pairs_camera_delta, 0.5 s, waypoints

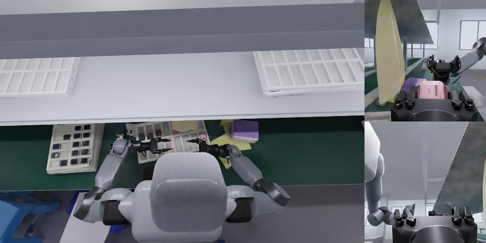R 33 142 1092, -90 -15 -41, -2 -92 38, 66. L -69 138 1156, 100 -7 4, 7 91 -42, 50. Camera 1343, -2 -39 -92

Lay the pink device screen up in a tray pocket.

R: position x=+0 y=+0 z=+0 rotation rx=-0.1 ry=+0.0 rz=+0.0 grip=-1 | L: position x=+23 y=+0 z=-54 rotation rx=+1.8 ry=+14.4 rz=-4.7 grip=-11
